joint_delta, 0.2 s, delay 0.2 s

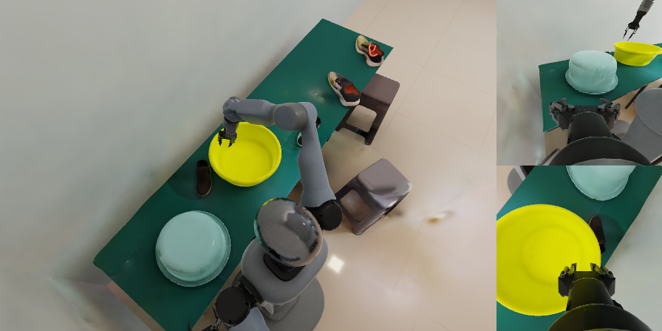R joints -113 -67 45 73 38 31 -37, 607 -258 186, 16 15 -98, 70 68 22, 42. L joints 161 -85 -71 -131 -33 -18 37, 92 334 124, 78 -21 -59, -27 -96 -1, 103. Camera -35 185 1388, 34 -33 -88, -69 -72 0

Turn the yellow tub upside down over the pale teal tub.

R484486508478509499496527
